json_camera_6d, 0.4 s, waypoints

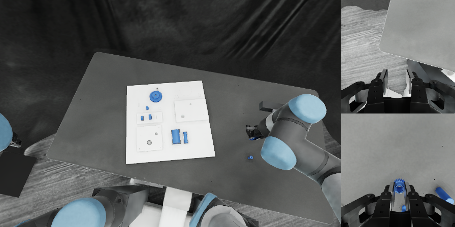R 342 93 694, -1 37 93, 98 17 -6, 14. L -468 86 494, 0 38 93, 100 -8 4, 29. Camera 758, 0 -37 -93
{"right": {"position": [0.342, 0.093, 0.694], "rotation": [0.184, -0.912, 0.367, 0.983, 0.174, -0.062], "gripper": 0.014}, "left": {"position": [-0.468, 0.086, 0.494], "rotation": [-0.089, -0.923, 0.375, 0.996, -0.081, 0.036], "gripper": 0.029}}

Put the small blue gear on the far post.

{"right": {"position": [0.265, -0.021, 0.718], "rotation": [0.221, -0.903, 0.369, 0.975, 0.206, -0.082], "gripper": 0.000}, "left": {"position": [-0.468, 0.086, 0.494], "rotation": [-0.089, -0.923, 0.375, 0.996, -0.081, 0.037], "gripper": 0.029}}
